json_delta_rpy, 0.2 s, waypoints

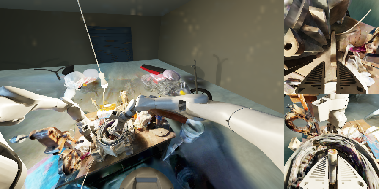R 426 295 147, -5 65 -76, 100 8 0, 29. L 408 454 48, -11 -15 -98, -71 71 -3, 39. Base. Camera 51 27 760, 83 1 -56, 0 -100 -1

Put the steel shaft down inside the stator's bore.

{"right": {"position": {"x": 0.5, "y": 1.0, "z": -18.5}, "rotation": {"roll": 0.0, "pitch": 0.1, "yaw": -0.1}, "grip": 0.00}, "left": {"position": {"x": -3.7, "y": -3.2, "z": -17.9}, "rotation": {"roll": 0.1, "pitch": 0.1, "yaw": -0.1}, "grip": 0.33}}
